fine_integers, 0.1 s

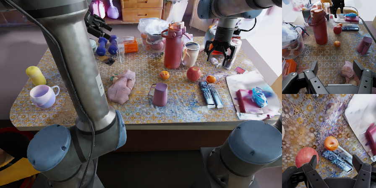R 485 -358 120, -26 5 -97, -71 -69 16, 77. L 560 168 251, -1 -82 -58, -100 0 1, 76. Camera -219 33 657, 68 -1 -73, -2 -100 -1
48470,-35806,12000,28055,-12133,-3965,7671,56040,16844,25148,16424,-16434,8471,7593

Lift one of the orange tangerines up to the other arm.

49385,-36008,9209,27328,-13143,-5044,7621,56033,16852,25095,16398,-16400,8475,7621
